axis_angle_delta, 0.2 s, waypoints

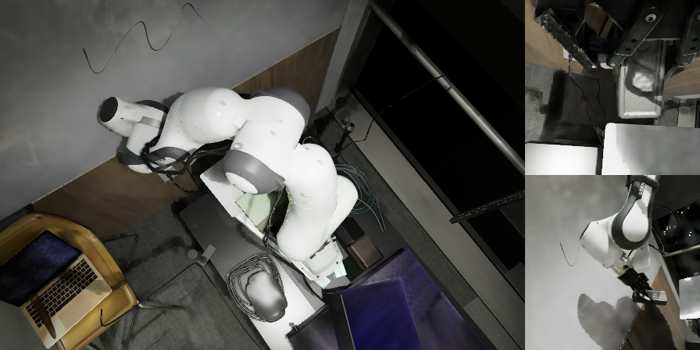R 454 189 160, -16 -31 -94, 19 -94 28, 49. Camera -71 216 1308, 25 -17 -95, -56 -83 0

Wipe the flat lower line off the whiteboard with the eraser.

position: -4.7 -2.0 -0.8; rotation: 0.34 0.91 -0.22 10.5; gripper: 0.9
